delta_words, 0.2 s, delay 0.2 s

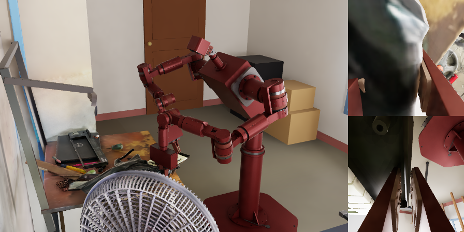R 22 852 1769, 38 88 -29, 60 1 80, 7. L -49 833 1463, 0 100 1, 70 0 -72, 24. Base. Head 0 63. Camera 876, 0 34 94, 100 0 0

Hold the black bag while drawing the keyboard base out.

R left 9 away 22 ccw 4 close 7 L left 4 near 9 ccw 1 close 24 B500500500
